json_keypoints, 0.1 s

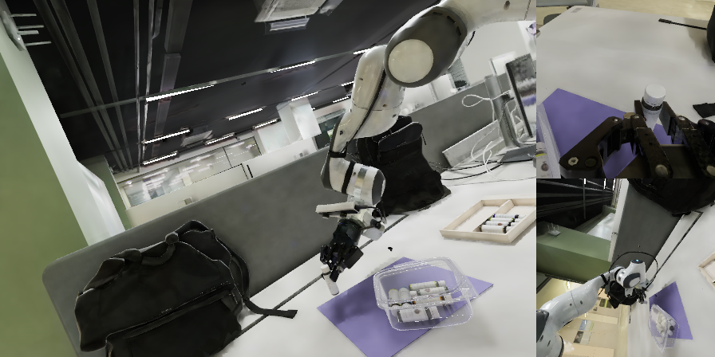R 632 230 96, -14 89 -43, 99 16 1, 23. Camera 48 597 431, 89 -46 -5, -44 -81 -37
{"arm": {"points": [648.6, 123.3, 148.1, 610.3, 226.5, 95.8, 652.9, 233.6, 96.3]}}

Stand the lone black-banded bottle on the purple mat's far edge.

{"arm": {"points": [661.1, 128.3, 108.4, 635.8, 234.6, 57.8, 655.7, 237.4, 57.7]}}
